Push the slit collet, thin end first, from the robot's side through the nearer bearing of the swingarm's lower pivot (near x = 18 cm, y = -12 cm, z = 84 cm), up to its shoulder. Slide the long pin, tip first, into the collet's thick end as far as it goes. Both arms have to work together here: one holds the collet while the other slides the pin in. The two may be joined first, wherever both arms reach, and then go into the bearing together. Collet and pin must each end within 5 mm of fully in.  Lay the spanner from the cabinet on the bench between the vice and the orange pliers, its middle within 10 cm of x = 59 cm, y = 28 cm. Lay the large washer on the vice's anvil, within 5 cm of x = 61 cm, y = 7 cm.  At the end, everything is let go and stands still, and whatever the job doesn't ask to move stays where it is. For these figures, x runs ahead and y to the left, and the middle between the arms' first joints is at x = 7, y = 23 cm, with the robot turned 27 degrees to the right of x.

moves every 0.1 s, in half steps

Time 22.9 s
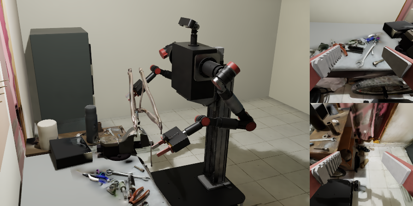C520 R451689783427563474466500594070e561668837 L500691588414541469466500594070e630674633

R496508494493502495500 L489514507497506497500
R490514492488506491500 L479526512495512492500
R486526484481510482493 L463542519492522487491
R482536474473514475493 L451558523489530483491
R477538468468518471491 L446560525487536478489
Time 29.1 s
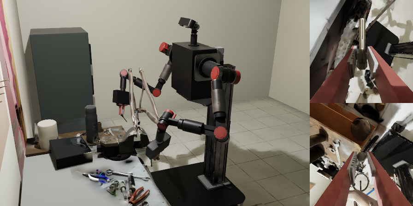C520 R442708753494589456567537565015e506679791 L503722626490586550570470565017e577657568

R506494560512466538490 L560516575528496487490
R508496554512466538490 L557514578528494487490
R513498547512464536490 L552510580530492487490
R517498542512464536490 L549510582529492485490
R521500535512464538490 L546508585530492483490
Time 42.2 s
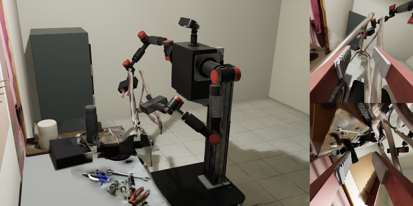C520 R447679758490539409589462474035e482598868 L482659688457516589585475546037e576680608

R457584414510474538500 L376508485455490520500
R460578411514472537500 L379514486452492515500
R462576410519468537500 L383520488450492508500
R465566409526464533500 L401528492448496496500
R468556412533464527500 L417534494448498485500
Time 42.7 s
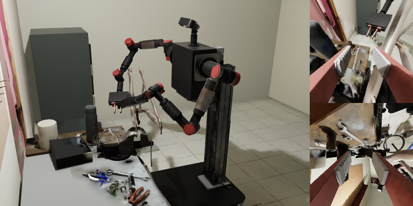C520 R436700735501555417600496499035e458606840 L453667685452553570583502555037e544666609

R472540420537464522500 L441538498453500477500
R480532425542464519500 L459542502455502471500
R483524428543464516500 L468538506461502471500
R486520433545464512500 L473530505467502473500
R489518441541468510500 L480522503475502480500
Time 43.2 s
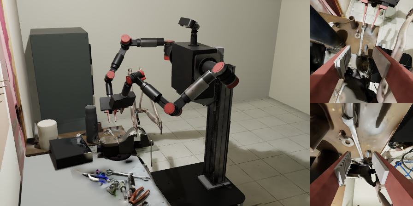C520 R430708717514584447595503531035e449593795 L443679685471585544584501554037e521644619

R490516445537472509500 L486512503483502488500
R495512460528478506500 L493506502491500495500
R499510472519484505500
R500506487509494503500
R499502496
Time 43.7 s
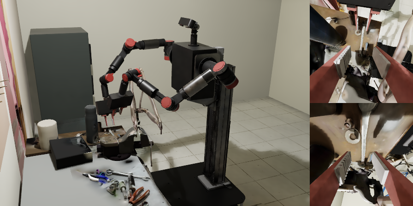C520 R428710709516593466590501544035e454595773 L442680686475588540585500553037e517639623

hold
hold
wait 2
R507522492
R515546482
R516550480
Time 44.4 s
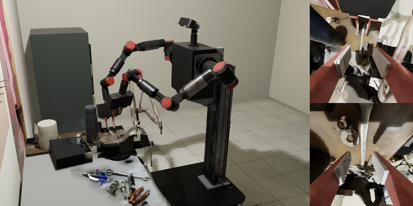C520 R429716707515593466590501544035e454599772 L442680686475588540584500553037e517639623

R514546484501498498500
R510534489
R507522492
R502514494
R503510497
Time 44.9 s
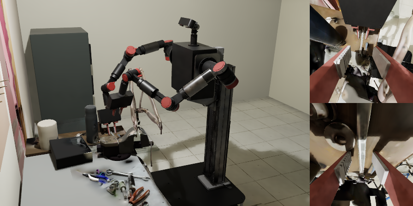C520 R431723705516593467590500544035e456606768 L442680686475588540584500553037e517639623

R503506499
hold
hold
hold
R500500500500500500464
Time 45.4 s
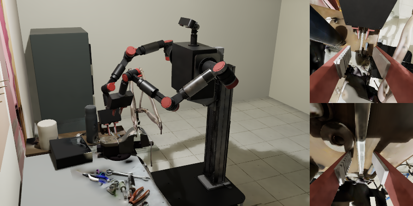C520 R431724704516593467590500545030e456607768 L442680686475588540584500553037e517639623

R500500500500500500464
R500500500500500500475
R498500499500500500487
R500500500500500500489
R502500501500500500489
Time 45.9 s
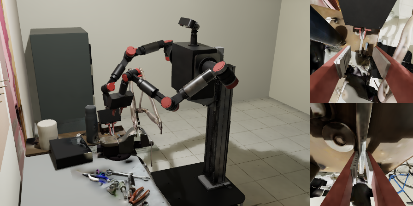C520 R431724704516593467590500544011e456606768 L442680686475588540584500553037e517639623

R498500499500500500489
R501476498
R501450498
R503418486499496502490
R509396476499494502490
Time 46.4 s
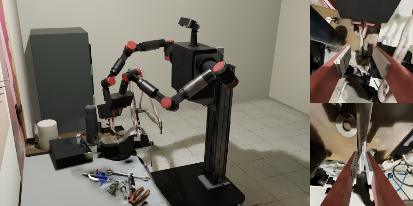C520 R432711702516593467589501546011e456596769 L442680686475588540584500553037e517639623

R514388462500492500490
R519388454500490500490
R515402463499492502490
R508416477499494502490
R502432490
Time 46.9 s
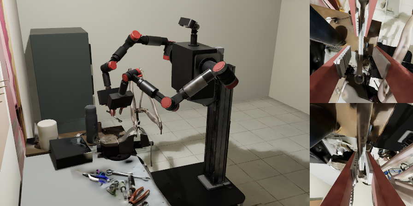C520 R436685694518593468585501552011e460580766 L442680686475588540584500553037e517639623

R501444498
R500470500
R498494499
hold
hold
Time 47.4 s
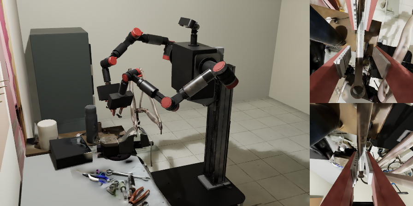C520 R436679693518593468585501552011e462577766 L442680686475588540584500553037e517639622

hold
hold
L500500500502500501463
L500500500500500500463
L500500500500500500473
L500500500500500500486
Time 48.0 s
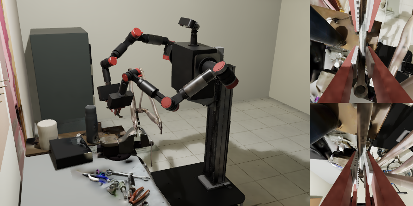C520 R436679694519593469585501553011e461577766 L441680686474588540585501553011e517639622

L500502500501500498489
L500500500500500500489
L500500500500500500489
R500500500500500500517
R500500500500500500517
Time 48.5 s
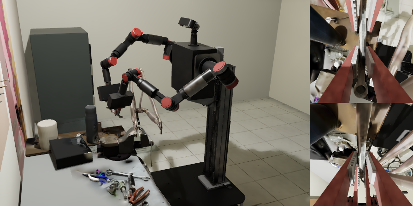C520 R437680694519593468585500552016e461577766 L442680686475588540585500553011e517639622

R502500501500500500511
hold
hold
hold
R495478509 L511500481
R490456516 L523500459
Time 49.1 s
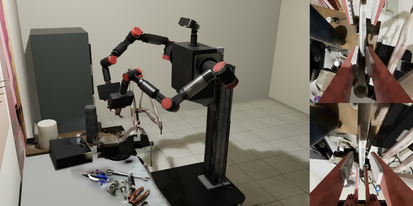C520 R436676695519593468585500552027e461576768 L443680683475588540585500553011e519640620

R477506528496504499510 L527496425496492499490
R469562538495508496510 L527494397495486496490
R469594544499516496515 L526502386497478497490
R469608544501522496512 L528510382498468499490
R465606545504522499507 L530520381501462503490
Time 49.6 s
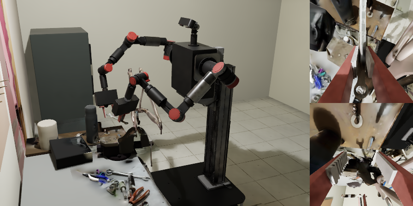C520 R428692703517592464590500543049e456584774 L450679658470589533575500566011e526648605

R459600543509522503500 L532528386505458504490
R468576531507516505500 L534536389506456506490
R479554522505510504500 L536540390508454507490
R489526513 L537546390509452505490
R497506503 L539550393507450505490
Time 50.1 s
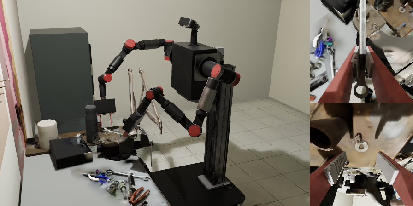C520 R420710712510594468595500530051e454595773 L460690625451585520535497594011e551665593

L540564406503450503490
L542578418502450501490
L540596455498458493490
L536612489493464485490
L525602502494478487490
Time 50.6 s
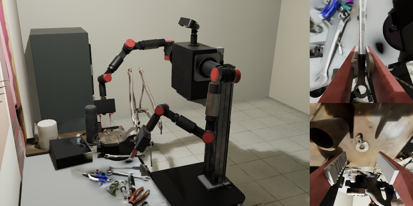C520 R420710712510594468595501530051e454595773 L470714611452588498495499600011e569676600

L513588505498490495490
L506564502
L502542501
L500524500
L500514500
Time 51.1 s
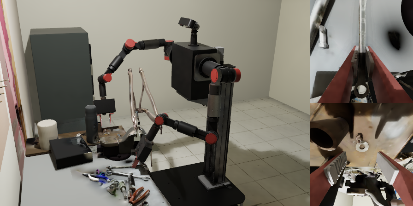C520 R420710712510594468595501530051e454595773 L471727611453588496492500600011e573679603

L500506500
hold
hold
hold
R506522489 L500500500500500500517
R510546478 L500500500500500500517
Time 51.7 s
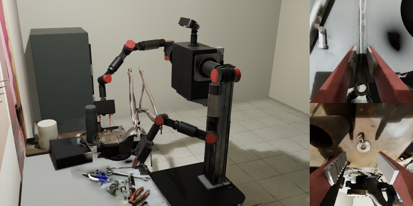C520 R420712711509594468595501530051e454596773 L470727611453588496492500600016e573679604

R512550479 L500500500500500500511
R511548483498498499500
R507534488 L502476501
R505522493 L504452499
R502514494 L497422497508498495509
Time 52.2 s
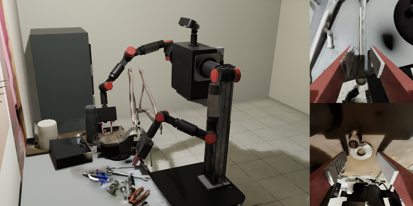C520 R422723707510594467595501530051e455607769 L471723611453588496491500600027e573679603

R501510496 L488400491518496492509
R503506499 L468412512533496491513
L456434535546494489510
L449438560554496492510
L446440578555498494506
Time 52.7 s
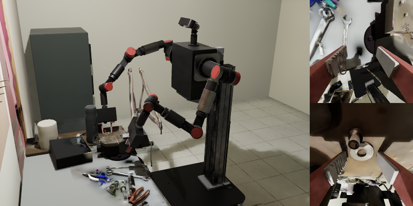C520 R422724706510594467595501530051e456608768 L463702618461588526486467593050e553670602

L447442589555498494507
L447444594554498496505
L447444594554498496505
L449444594554500496500
L451444595554498498505
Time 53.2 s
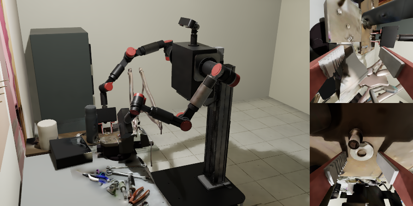C520 R422724706510594467595501530051e456608768 L448686645464562570481422560060e538663612

L453448594554498498500
L455452594556498499500
L459452591556496499500
L466458588555496501500
L471464585554494503500
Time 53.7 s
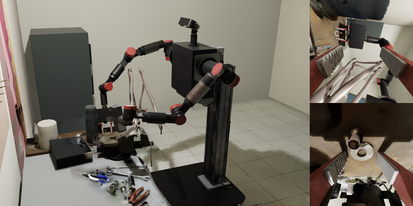C520 R422724706510594467595501531051e456608768 L437675667462524590480404517063e533659622

L479470575550494503500
L485476565544494503500
L489482547532496501500
L492488533523498502500
L495494515510498502500
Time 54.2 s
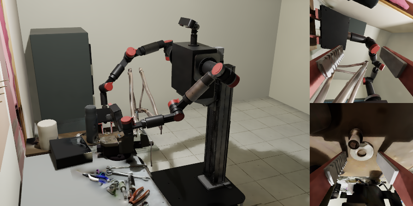C520 R422724706510594467595501531051e456608768 L433670683458490590482403481063e531657629

L499496504
hold
hold
hold
hold
R500500500500500500460
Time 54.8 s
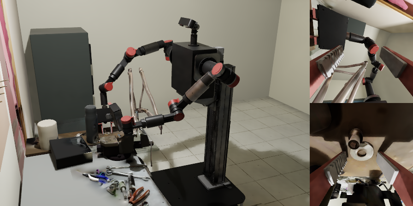C520 R422724706510594467595501531046e456608768 L433669683457489590483403480063e531657630

R500500500500500500460
R500500500500500500460
R500500500500500500464
R500500500500500500464
R500500500500500500464
R500476500
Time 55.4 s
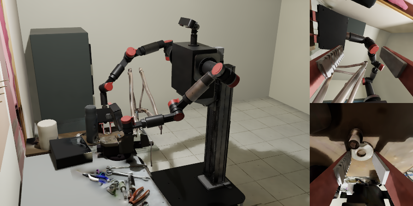C520 R423723706510594467595501531037e455607769 L433669683457489590483403480063e531657630

R501452498
R500430494487504495490
R502416488472506490490
R501424485461508484490
R504434482454510481490
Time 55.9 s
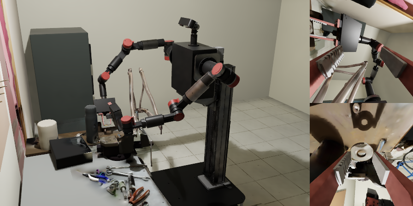C520 R424704702516582446596499527037e451598782 L433669683457489590483403480063e531657630

R504440482452512480490
R504440482452512479490
R505440485452510479490
R505440485452510480490
R508442484452512479490
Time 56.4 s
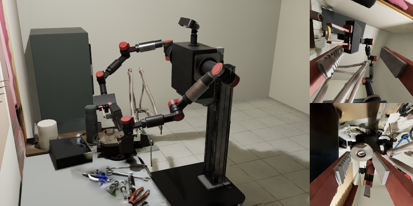C520 R426688697522545414598492521037e448611803 L433669683457489590483403480063e531657630

R508442484452510479490
R505440485452510480490
R505440485452510479490
R507444486452510479490
R507446486454508481490
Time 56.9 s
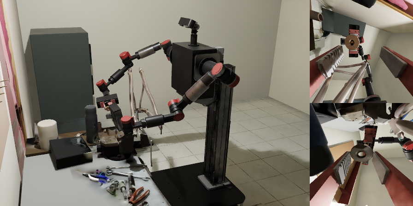C520 R429671693518498402597483518037e452629808 L433669683457489590483403480063e531657630

R514464473467506486490
R519478458478504490490
R523492455489502494490
R523502455
R513502475
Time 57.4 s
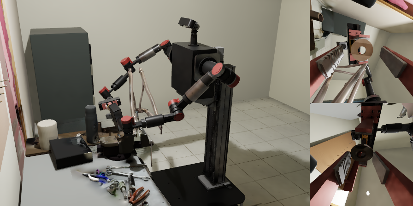C520 R433668683515484402596479518037e456638802 L433669683457489590483403480063e531657630

R504500495
hold
hold
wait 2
L501500498500500500460
L500500500500500500460
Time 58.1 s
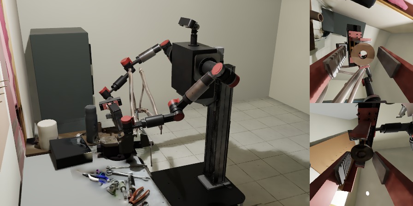C520 R434667682515483403596479519037e456638801 L433669683457489590483403480047e531657630

L500502500500500500460
L501500498500500500460
L500500500500500500465
L500502500500500500465
L500500500500500500465
R501500498500500500514
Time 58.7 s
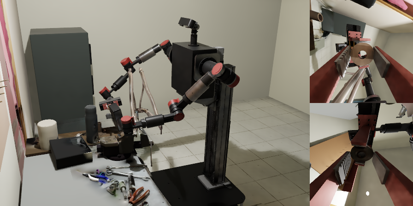C520 R434667682515483403596479519038e456638801 L433669683457489590483404480036e531657630

R500500500500500500514
R500500500500500500510
hold
hold
hold
R496504522 L511504476
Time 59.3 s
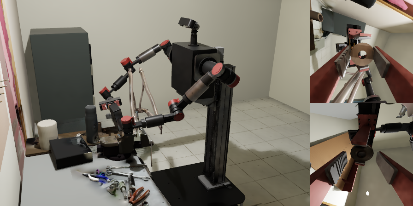C520 R434667683515483403596479519050e456638802 L433669682457489590483403480036e531657629

R493508544 L521506454
R485512571 L509518450480504501490
R481514593 L498528453461508501490
R483512577 L488530455453510502490
R486508557 L483536458446510502490
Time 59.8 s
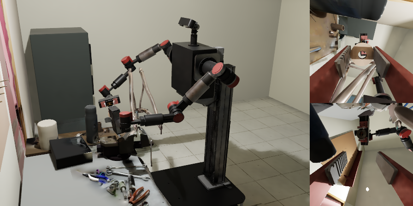C520 R429670701515483403596480518050e456637813 L434676670463516592483402510036e529654621

R494502528 L483536453444510501490
R497502508 L486534450444512501490
L488530451444512501490
L489528454446510502490
L492524459447510500490
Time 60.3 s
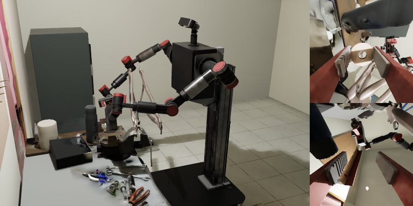C520 R429670704515483403596480518050e456637815 L431685658472560574487421559036e521643614

L493520466445510499490
L492516469444508501490
L492512474444510501490
L494510476444510501490
L495508479444508501490
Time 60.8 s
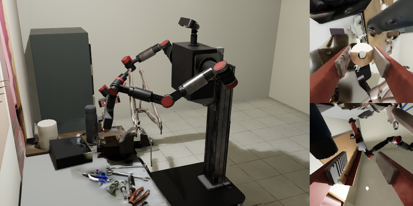C520 R429670704515483403596480518050e456637815 L429689650476591535494463592036e516634619

L495508479445508499490
L494508481447510500490
L495526485460508500490
L497548490472504501490
L499548497487502500490
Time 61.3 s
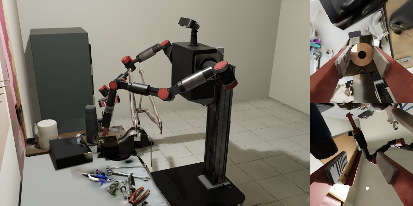C520 R429670704515483403596480518050e456637815 L428697645478598500500500600036e513628628

L500540500
L500526500
L500514500
L499506502
hold
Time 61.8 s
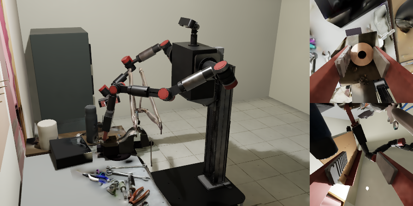C520 R429670704515483403596480518050e456637815 L428702645479598500500500600036e513629630

hold
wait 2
L500500500500500500514
L500500500500500500512
L500500500500500500508
hold
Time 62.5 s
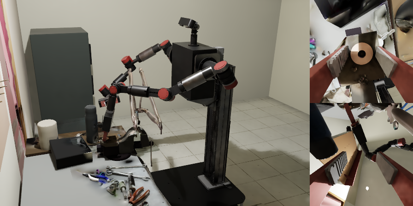C520 R429670704515483403596480518050e456637815 L428702646479598500500500600047e513629629

hold
hold
L504482499
L509462499
L515442501
L517426500
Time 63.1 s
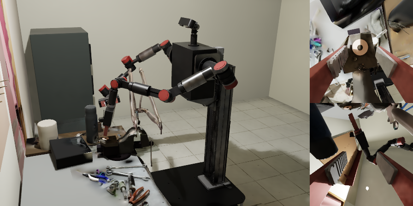C520 R429670704515483403596480518050e456637815 L430692646478598500500500600047e514630628

L513438498
L509454499
L504476499
L502494501
hold
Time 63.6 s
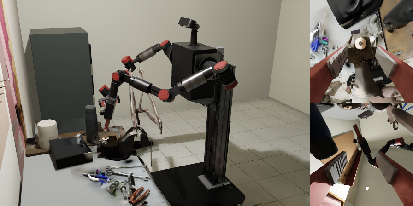C520 R429670704515483403596480518050e456637815 L432684646478598500500500600047e513629626

hold
hold
hold
hold
hold
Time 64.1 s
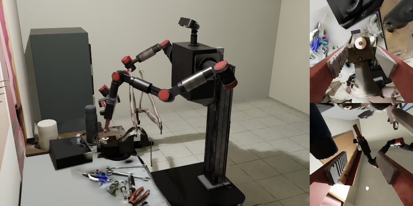C520 R429670704515483403596480518050e456637815 L432684646478598500500500600047e513629626

hold
hold
hold
hold
hold
